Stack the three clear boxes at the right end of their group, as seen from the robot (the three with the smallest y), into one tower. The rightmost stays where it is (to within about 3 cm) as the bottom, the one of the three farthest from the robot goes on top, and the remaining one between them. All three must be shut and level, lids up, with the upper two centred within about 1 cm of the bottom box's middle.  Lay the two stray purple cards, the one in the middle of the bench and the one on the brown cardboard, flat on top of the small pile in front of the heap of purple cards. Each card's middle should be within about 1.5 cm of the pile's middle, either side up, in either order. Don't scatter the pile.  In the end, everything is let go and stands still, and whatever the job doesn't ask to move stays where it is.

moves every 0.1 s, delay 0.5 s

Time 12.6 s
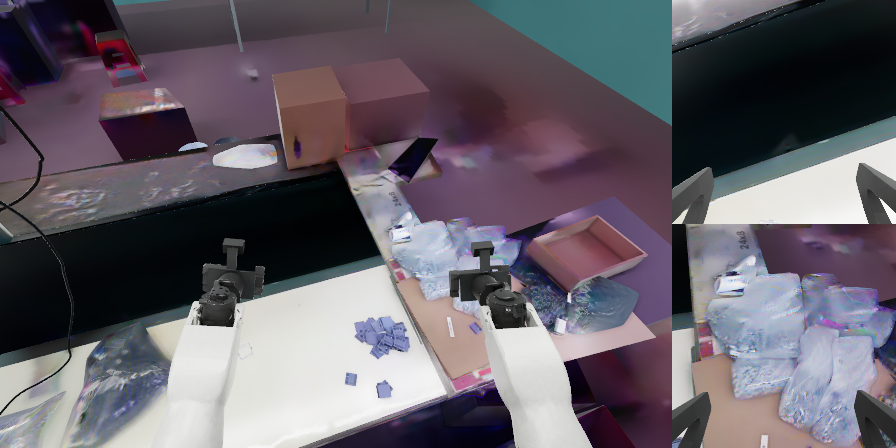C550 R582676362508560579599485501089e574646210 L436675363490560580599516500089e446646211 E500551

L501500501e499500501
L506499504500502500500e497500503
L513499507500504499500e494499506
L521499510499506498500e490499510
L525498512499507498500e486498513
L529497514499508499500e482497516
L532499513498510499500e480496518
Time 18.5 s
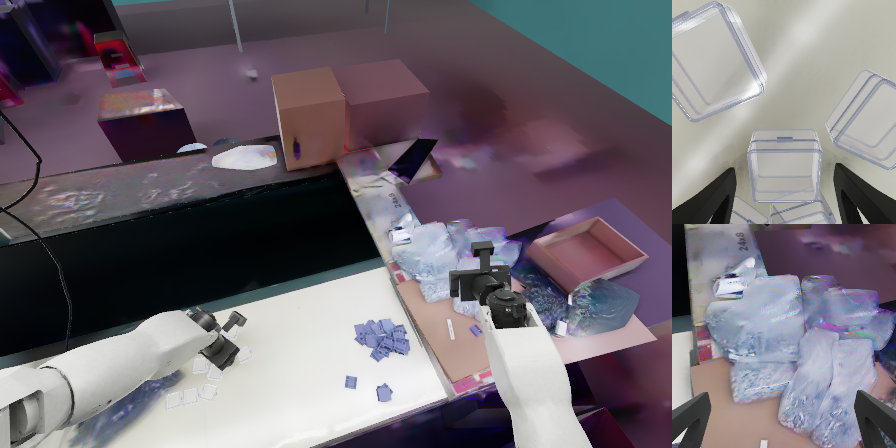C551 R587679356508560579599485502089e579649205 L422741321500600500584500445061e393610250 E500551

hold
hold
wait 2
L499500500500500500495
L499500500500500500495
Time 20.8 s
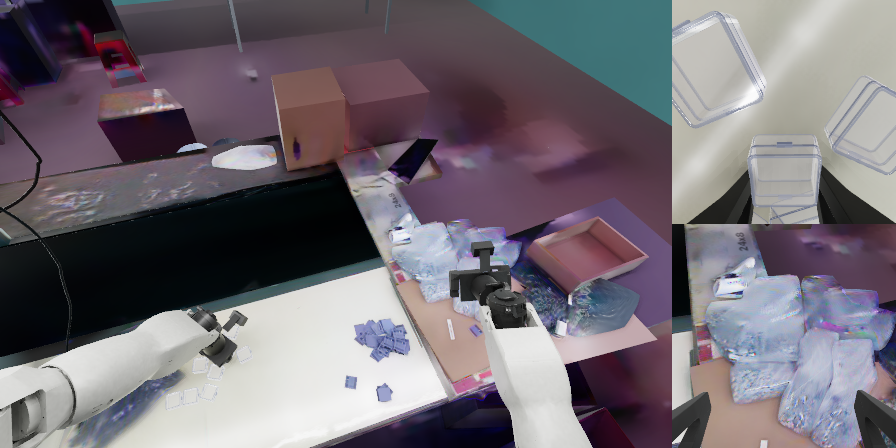C551 R587679356508560579599485502089e579649205 L423741322500600500583500445037e392609250 E500551

L524495503500515500500
L526498504501513499500
L522500504501511499500
L512500502500506500500
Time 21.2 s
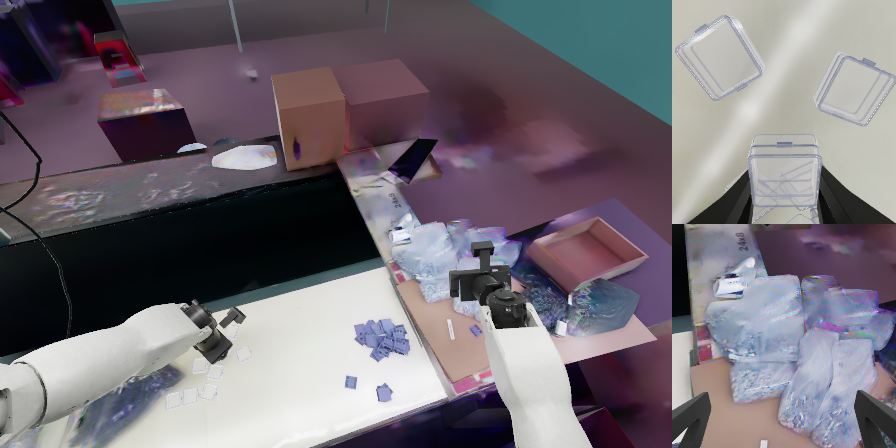C551 R587679356508560579599485502089e579649205 L421730322500600500574500433037e387603251 E500551

L508500502500505500500
L508500501500505500500e503506497
L509500501500506500500e503507496
L510503498500505500500
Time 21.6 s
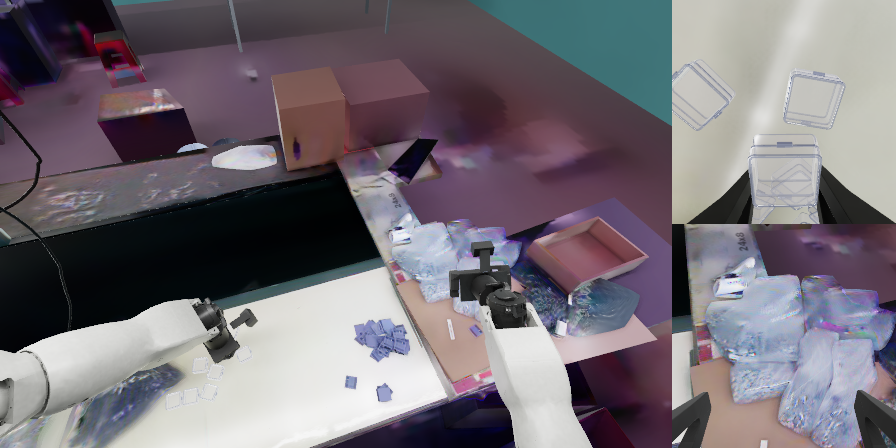C551 R587679356508560579599485502089e579649205 L428730322500600500562500422037e387601254 E500551

L510505493499505500500
L510504495499505500500
L508501498500504499500
L505501500
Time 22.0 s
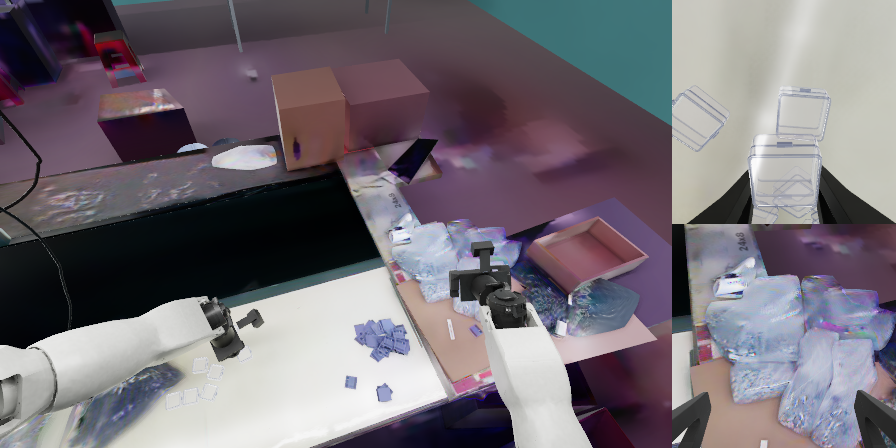C551 R587679356508560579599485502089e579649205 L432728325500600502555502417037e389602255 E500551

L501499501e501504497
Le501503497
hold
L499503496
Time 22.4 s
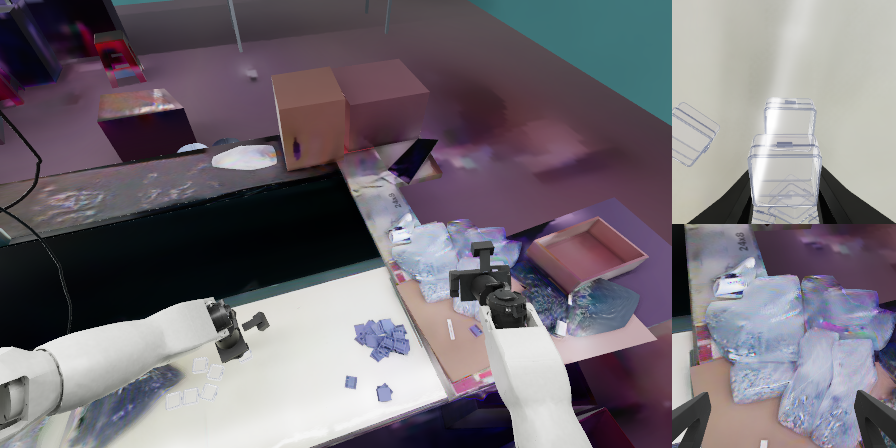C551 R587679356508560579599485502089e579649205 L434730322500600500551500414037e389603255 E500551

hold
hold
hold
hold
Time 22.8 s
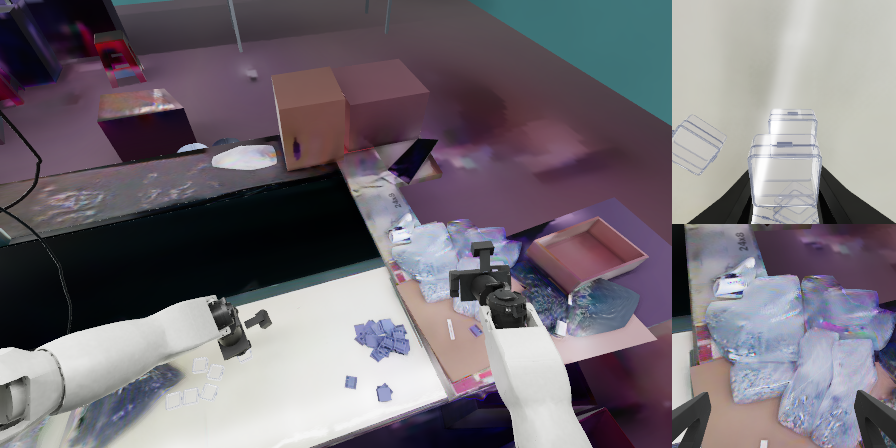C551 R587679356508560579599485502089e579649205 L435730323501600501549501413037e390603255 E500551

hold
hold
hold
hold
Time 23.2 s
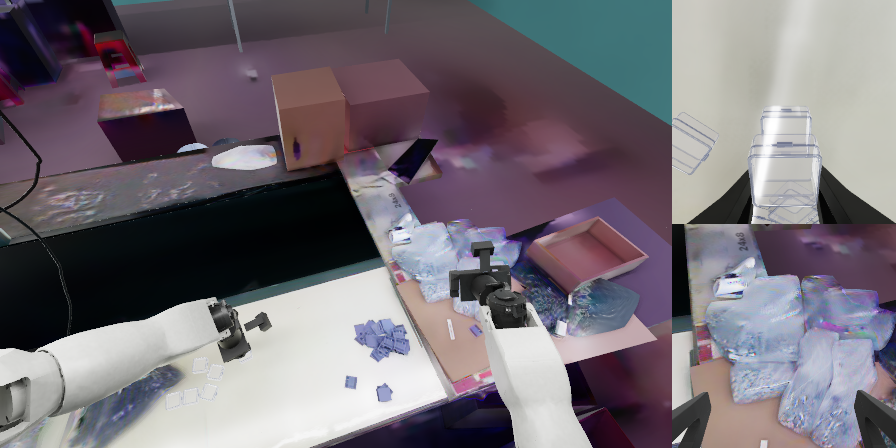C551 R587679356508560579599485502089e579649205 L435730323501600501549500413037e390603255 E500551

L500504500
L500508499500501500500
L500510499
L502509499
L502509498
L501509498
L500510498500501501500e506509496
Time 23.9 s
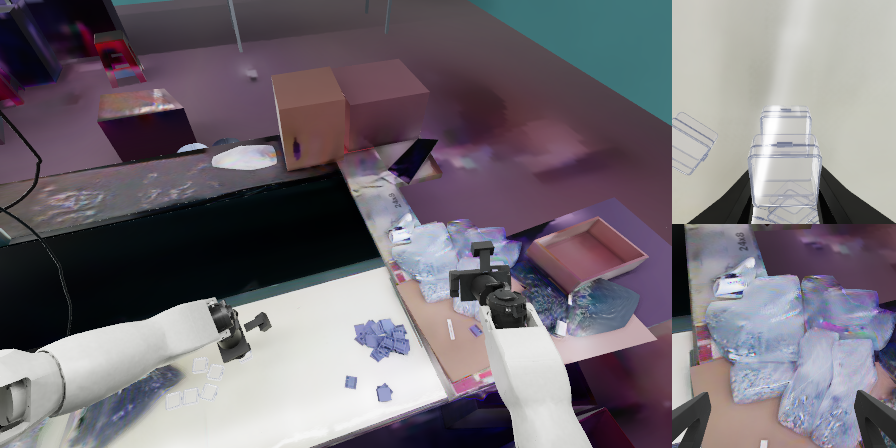C551 R587679356508560579599485502089e579649205 L435731323501600501549500413037e390604254 E500551

L500506498e504508496
L502504496
L502502497
hold
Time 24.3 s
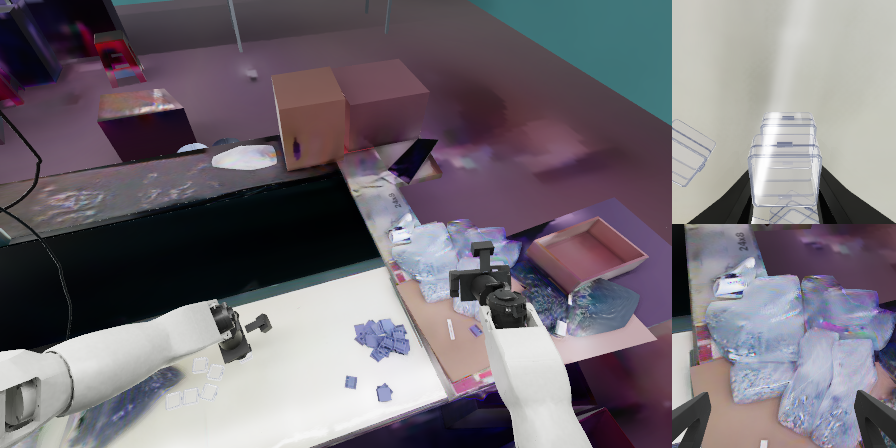C551 R587679356508560579599485502089e579649205 L435734323501600501549500413037e392606255 E500551

hold
L501501500500501500528
L501501499499500500528
L500500500499500500519
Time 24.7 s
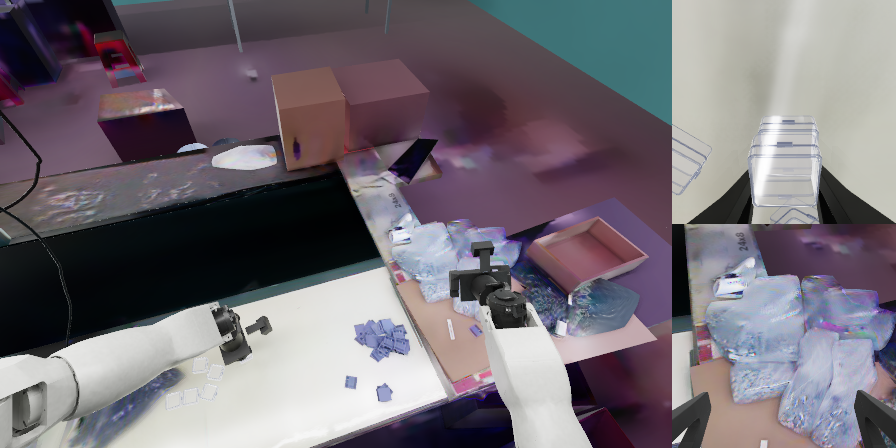C551 R587679356508560579599485502089e579649205 L435735323500600501548501412037e393607254 E500551

hold
hold
hold
hold
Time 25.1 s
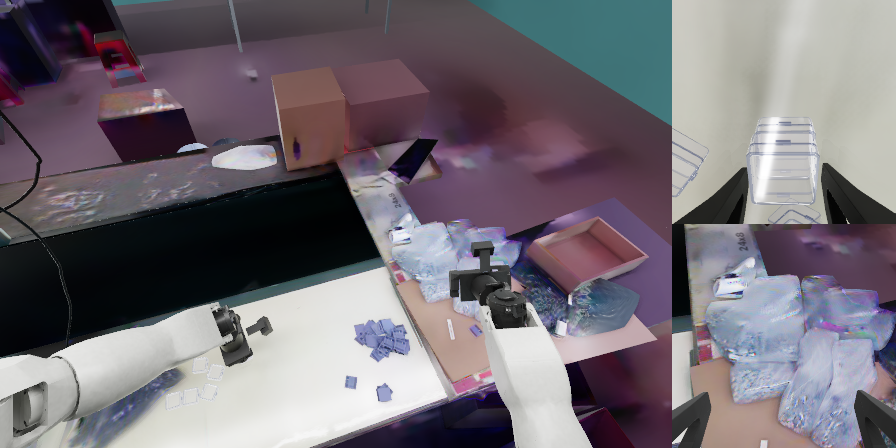C551 R587679356508560579599485502089e579649205 L435736322500600501548500412053e393608254 E500551

L500491500
L500482499
L499476500
L495475502
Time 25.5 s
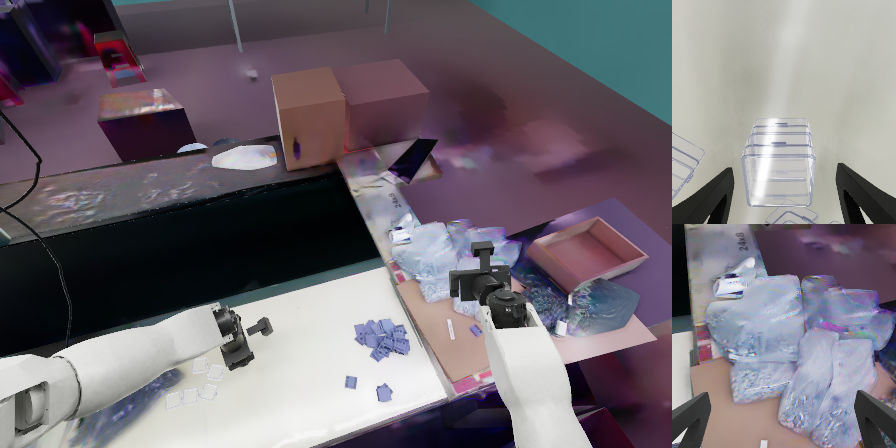C551 R587679356508560579599485502089e579649205 L435736322500600500548500412064e393607254 E500551

L495484502
L497493502
L499498500
hold
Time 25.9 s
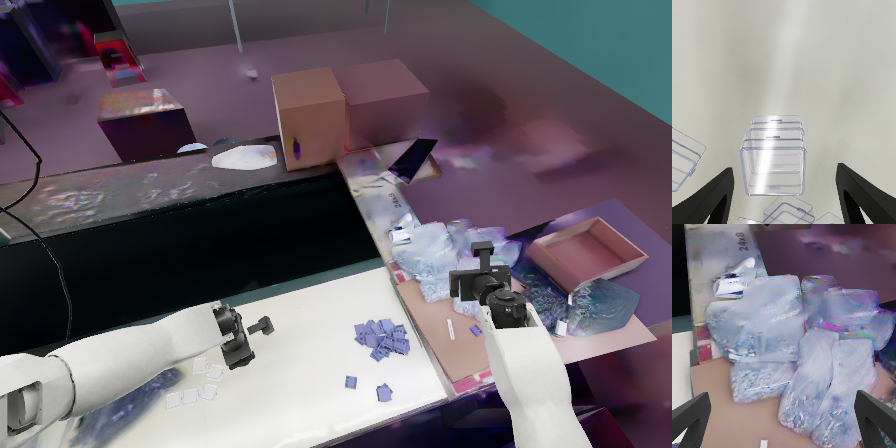C551 R587679356508560579599485502089e579649205 L437732322500600500547500412064e391606254 E500551

hold
L497500504500493500500
L494500509500485500500
L492501512501482500500
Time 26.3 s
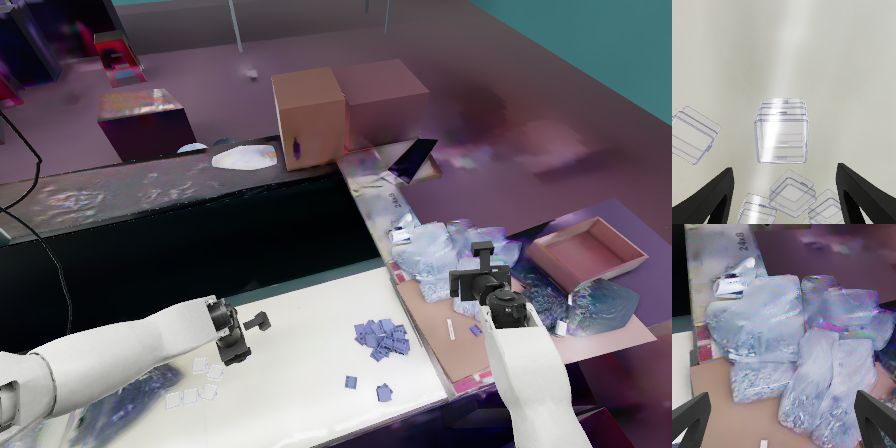C551 R587679356508560579599485502089e579649205 L435727322500600500547500412064e388603253 E500551

L491505507499483500500
L494506504499483500500
L495505506499482500500
L495504507499482499500e506504503
L494505506499483500500e505502505
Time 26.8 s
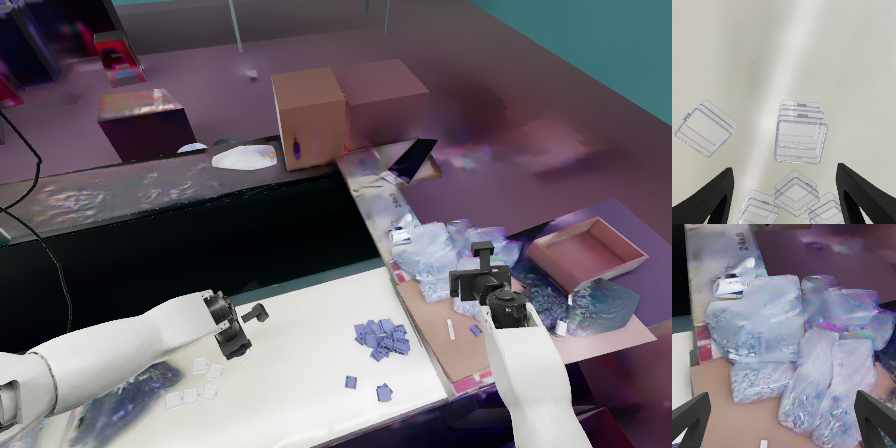C551 R587679356508560579599485502089e579649205 L433725327500600502561502421064e389605252 E500551

L493501511500483500500
L493498517501483500500
L498502506500490500500
L498506498498491500500e503499505
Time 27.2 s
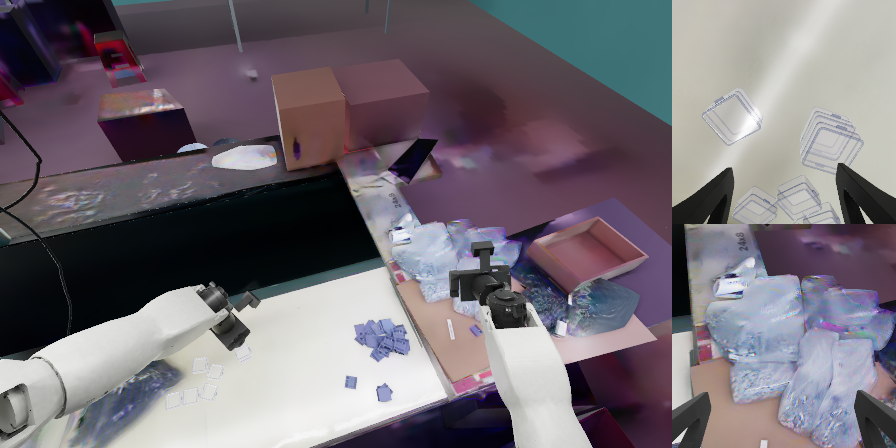C551 R587679356508560579599485502089e579649205 L431726330501600501578500437064e391608251 E500551

L498506498498490500500e502498506
L496500508500490500500
L497494515502494500500
L499498508501494499500
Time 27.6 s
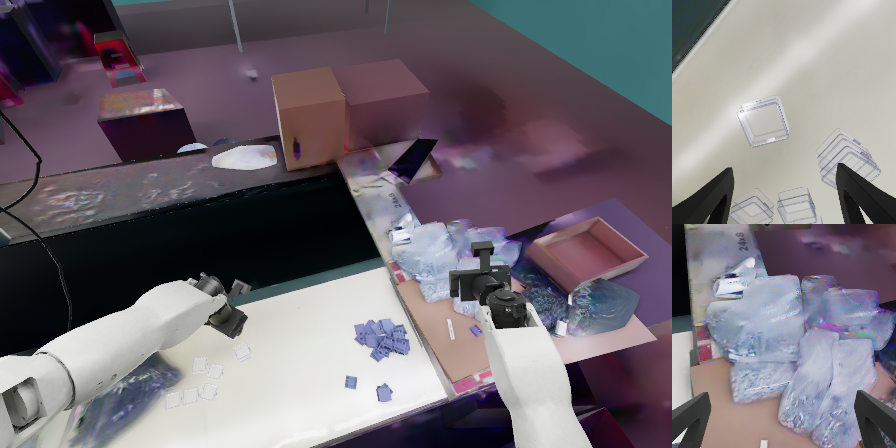C551 R587679356508560579599485502089e579649205 L427725337500600503590501457064e393609252 E500551

L498503503500492500500e501495508
L498504503499490500500e501494510
L496499508500492501500
L497493514502495500500
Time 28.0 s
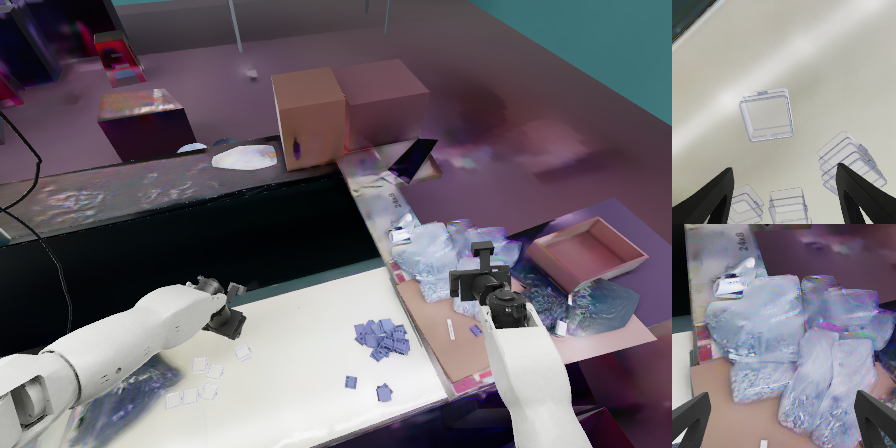C551 R587679356508560579599485502089e579649205 L426727336500600500595500468064e395610253 E500551

L501496507
hold
L500502499
hold
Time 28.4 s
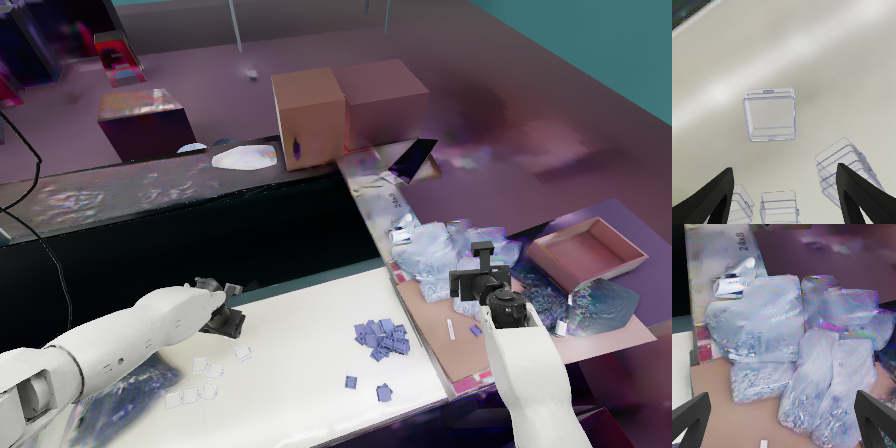C551 R587679356508560579599485502089e579649205 L425729336500600498598500479064e395609255 E500551

hold
hold
hold
hold
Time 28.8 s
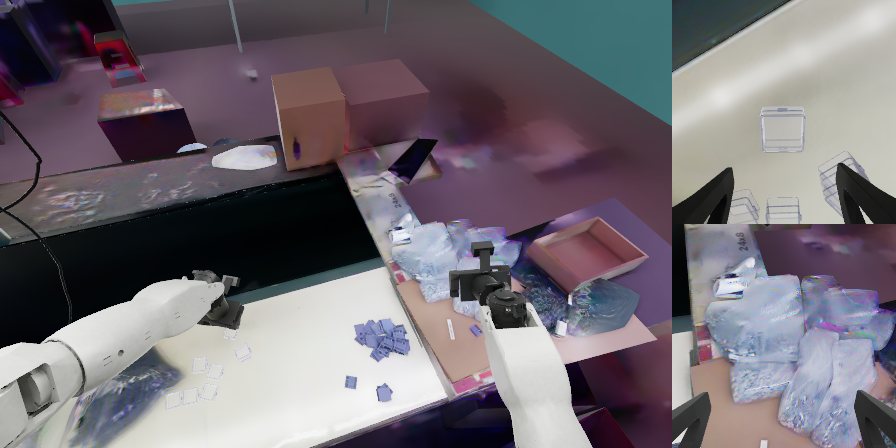C551 R587679356508560579599485502089e579649205 L424726339500600500598500482064e396609256 E500551

L500511498
L500520496
L501519495
L503516496e507500509
L500514500e507497512
L498510506
L499504512
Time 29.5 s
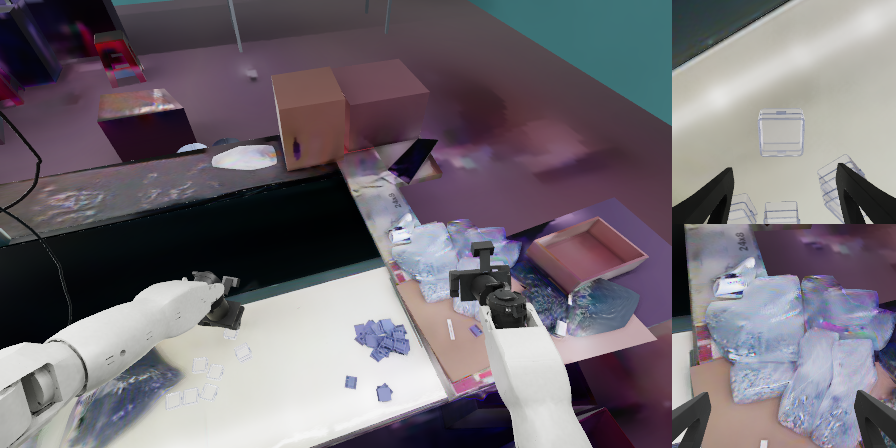C551 R587679356508560579599485502089e579649205 L424730339501600501598499483064e397610257 E500551

L501503507
L501504503
L499506502e505497508
L498507503e506497509
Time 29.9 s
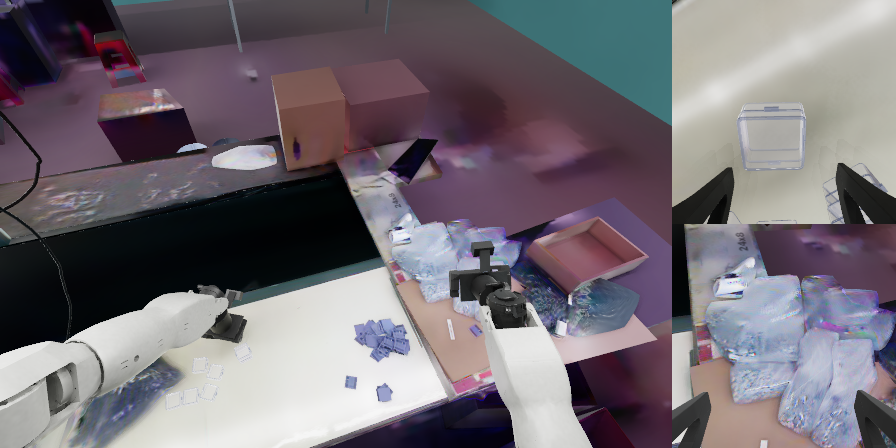C551 R587679356508560579599485502089e579649205 L425738335501600498598499482064e400611258 E500551

L499504507
L501500511
L501500506
L500500502
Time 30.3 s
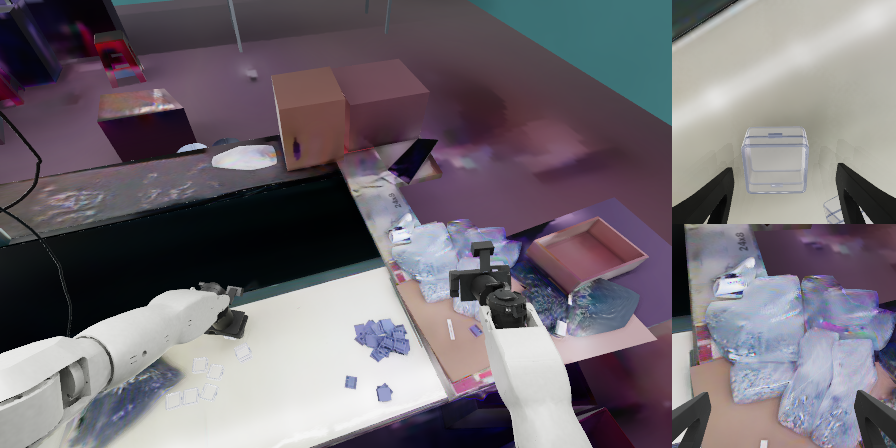C551 R587679356508560579599485502089e579649205 L425739337501600500598499482064e402612260 E500551

L499499502
L498499502
L498499502
L499499502
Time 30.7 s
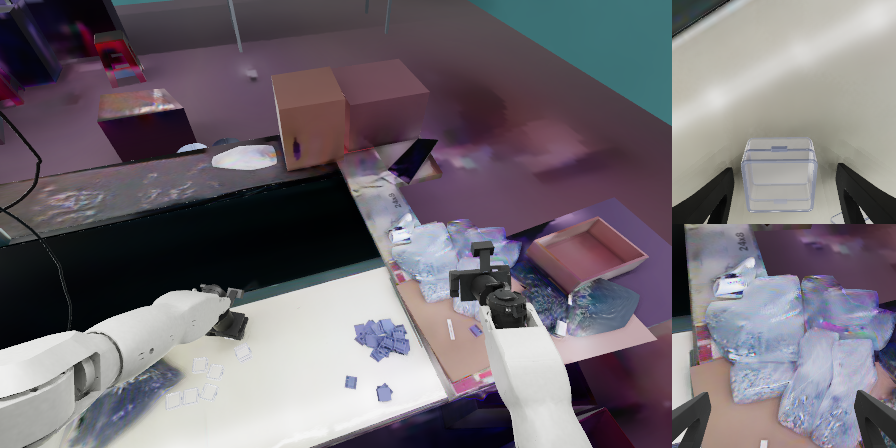C551 R587679356508560579599485502089e579649205 L425742338501600499598499482064e405612263 E500551

hold
hold
L500499501501501501495
L500499500501500501495
L499500500500500500492
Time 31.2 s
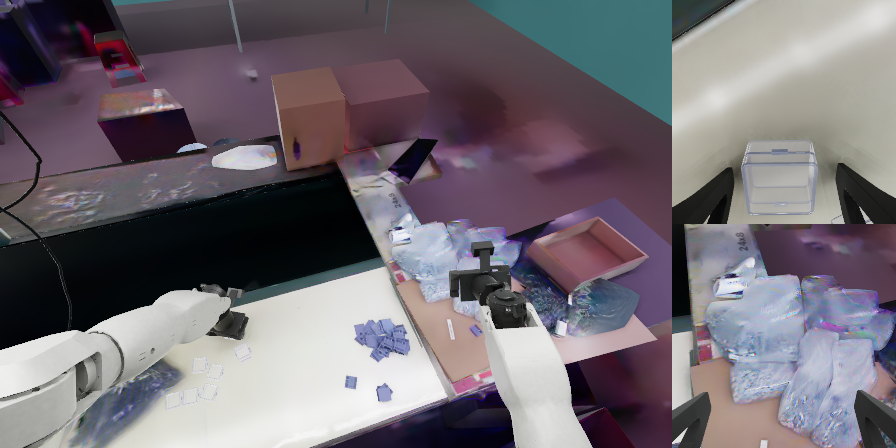C551 R587679356508560579599485502089e579649205 L425742338501600500598499482064e405612263 E500551

L500501498500500500492
L500500499500500500492
L499500499500500500492
L500500499500500500492
L498500499500500500492
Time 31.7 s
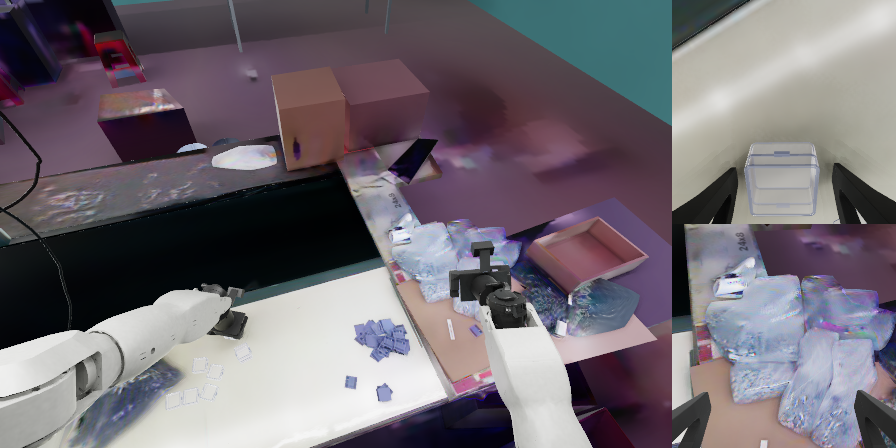C551 R587679356508560579599485502089e579649205 L425742339500600500598500482058e405612263 E500551

L499500499500500500492
L500500500500500500492
L500500501500500500493
L500500500500500500495
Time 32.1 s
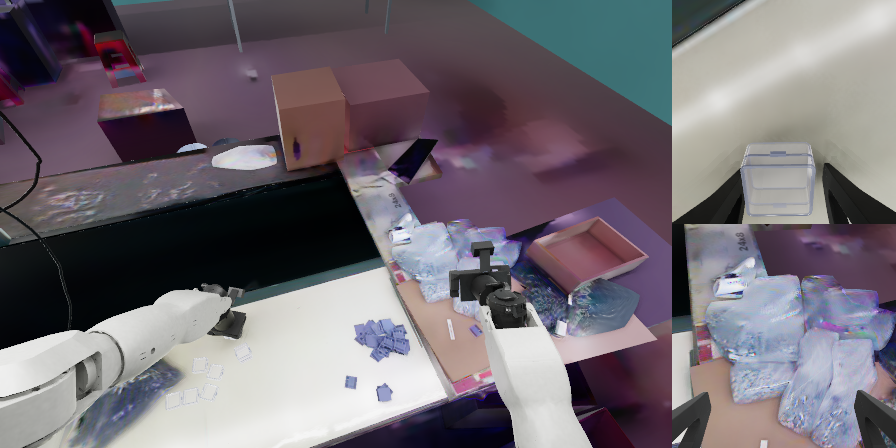C551 R587679356508560579599485502089e579649205 L425742339500600500598500482045e405612263 E500551

L501500500500500500495
L501485500500500500506
L500469500
L499464501500505499500
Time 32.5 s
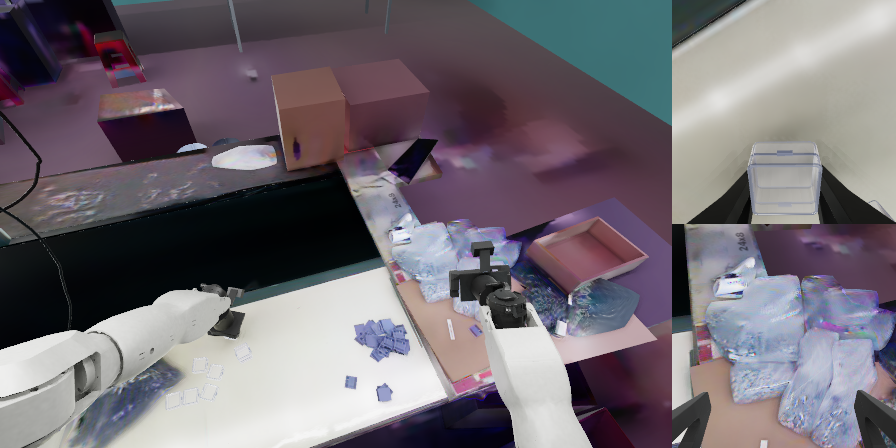C551 R587679356508560579599485502089e579649205 L424742339500600500598500482037e404612263 E500551

L492466504500510500500
L494473502500515501500
L500478498500517500500
L505484493501518500500
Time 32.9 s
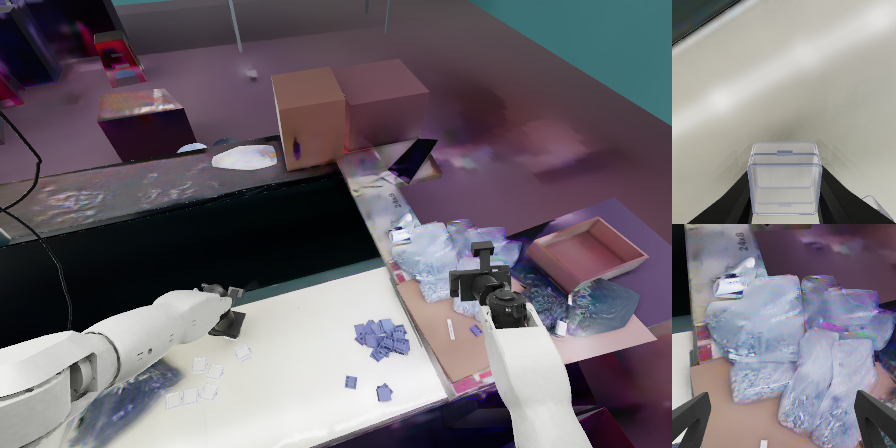C551 R587679356508560579599485502089e579649205 L427737337500600500598500481037e401609262 E500551

L508488491501518500500
L508493489500519500500
L507497489500519500500
L508498490501518500500e495500493
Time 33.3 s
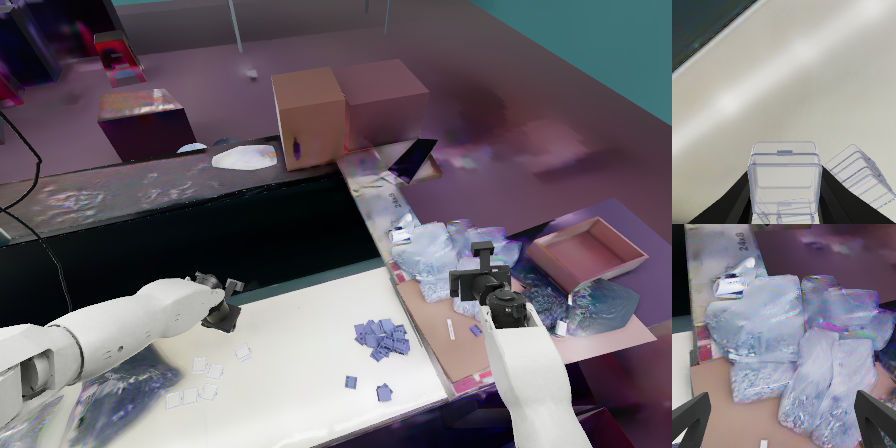C551 R587679356508560579599485502089e579649205 L425727337500600500593500463037e393602261 E500551

L510498490501518500500e495504490
L505502489500510500500
L503506482498509500500
L504504486499510500500
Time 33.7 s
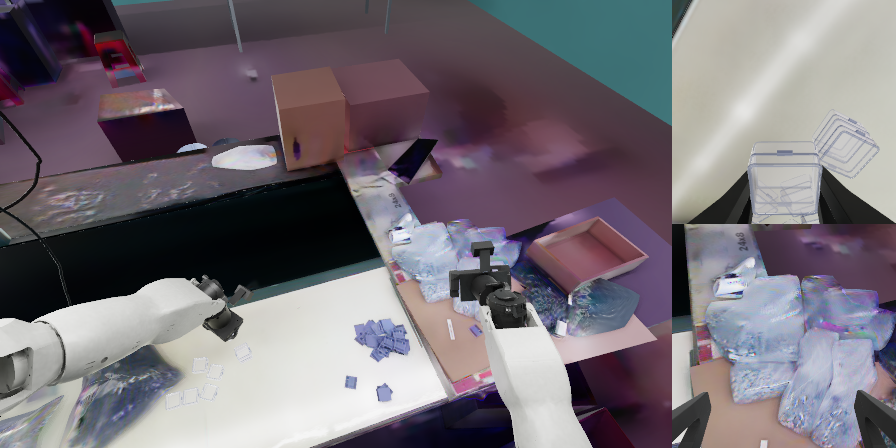C551 R587679356508560579599485502089e579649205 L428725331500600499580500439037e390597261 E500551

L505501490500511500500e497505491
L504497499501506500500e499508489
L502500496500504500500
L500506484498506501500
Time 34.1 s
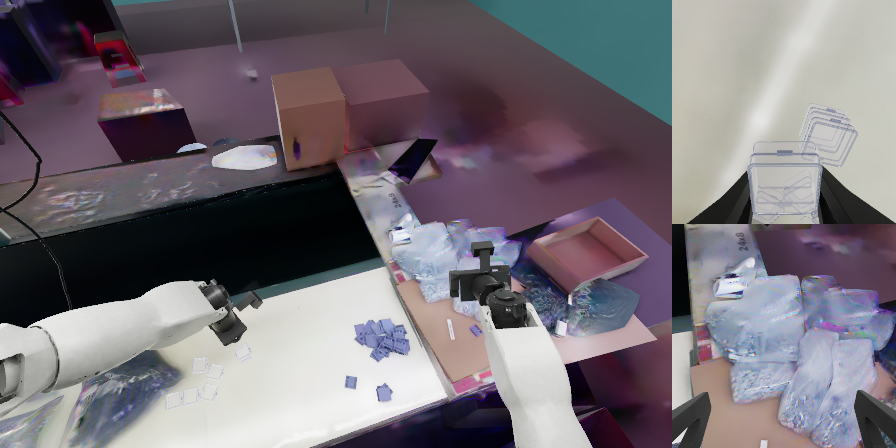C551 R587679356508560579599485502089e579649205 L431724330500600501568501427037e389597260 E500551

L502505486499508501500
L504501493500508500500e499505493
L504499497500507500500e499506492
L501501497500503500500
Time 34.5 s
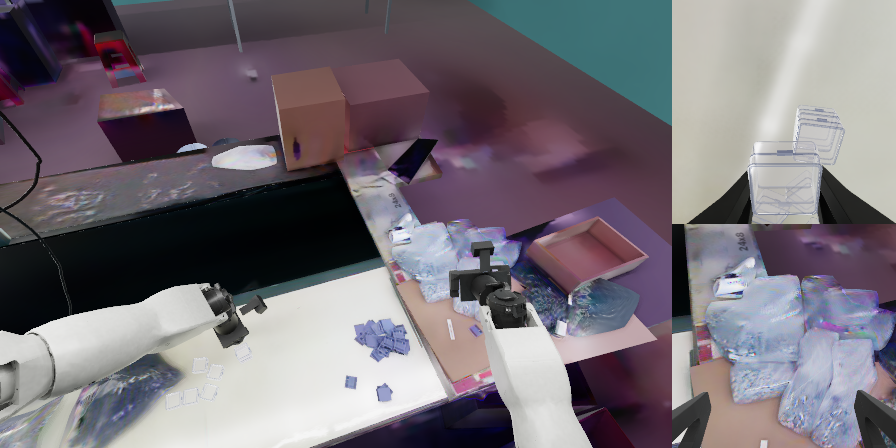C551 R587679356508560579599485502089e579649205 L434724328501600502558501419037e388598258 E500551

L499504492
L498503495
L498500498
hold
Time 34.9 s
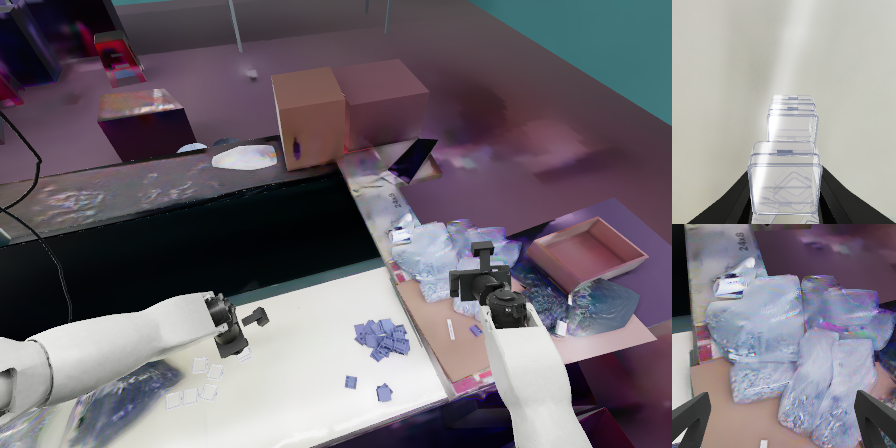C551 R587679356508560579599485502089e579649205 L435725325500600501550501413037e388599257 E500551

hold
hold
hold
hold
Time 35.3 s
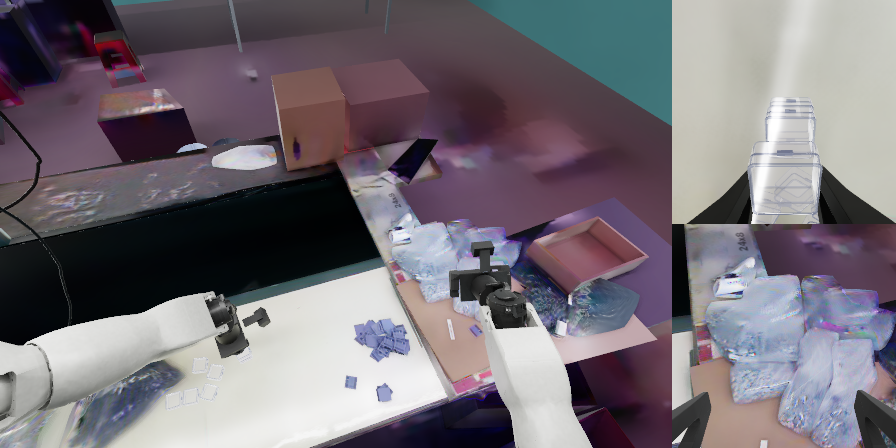C551 R587679356508560579599485502089e579649205 L435725324500600501548501413037e388600255 E500551

L502505499
L503509499
L504511498
L505511499
L505507500e505510495
L504506500e505510494
L504509497
L503511495
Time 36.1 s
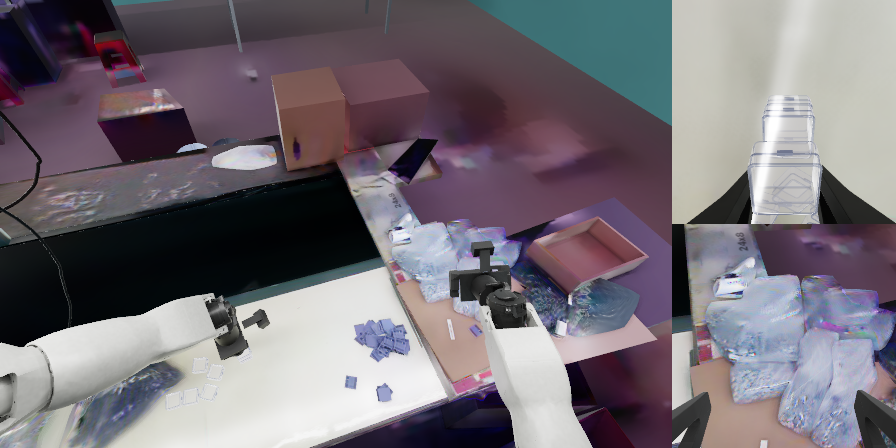C551 R587679356508560579599485502089e579649205 L435727323500600500549501413037e388601255 E500551

L504507498
L504503500
L503502500
L502501500
